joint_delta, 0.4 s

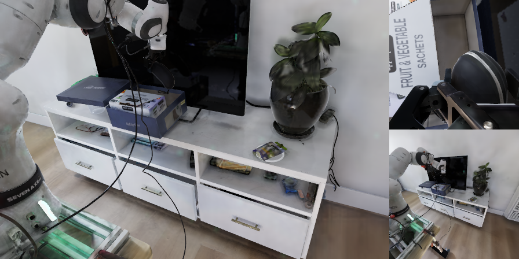R joints 4 51 6 -69 21 134 88, 805 185 276, 21 39 -90, 98 -10 18, 68. Camera -187 -624 700, 72 44 -54, 48 -87 -7

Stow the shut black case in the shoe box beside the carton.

R452569560565579513481460
